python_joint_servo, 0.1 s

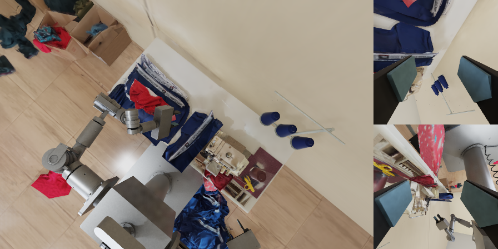R joints 50 -27 97 111 108 -44 -81, 192 -456 130, 30 67 -67, -92 40 -1, 70. L joints 15 79 123 102 -47 -114 16, 449 158 283, 59 -27 -76, 79 39 47, 59. Camera 369 26 1308, 9 7 -99, 63 -78 0
right.servo_j([0.874, -0.465, 1.692, 1.942, 1.882, -0.774, -1.405])
right.gripper.move(0.070)
left.servo_j([0.258, 1.374, 2.147, 1.786, -0.818, -1.994, 0.283])
left.gripper.move(0.059)

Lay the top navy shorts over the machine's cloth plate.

left.servo_j([0.259, 1.361, 2.128, 1.805, -0.830, -2.001, 0.282])
left.gripper.move(0.060)
